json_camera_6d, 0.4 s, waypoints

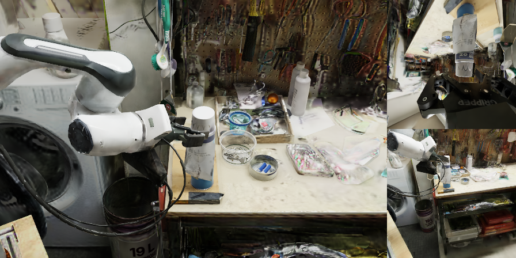R 6 -3 1108, 67 -5 74, -68 -42 60, 82. Camera 913, 0 -80 -60
{"arm": {"position": [0.006, -0.003, 1.108], "rotation": [-0.280, 0.907, 0.316, -0.684, -0.419, 0.597], "gripper": 0.082}}

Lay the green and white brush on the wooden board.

{"arm": {"position": [-0.054, -0.110, 1.114], "rotation": [-0.202, 0.904, 0.377, -0.778, -0.382, 0.499], "gripper": 0.057}}
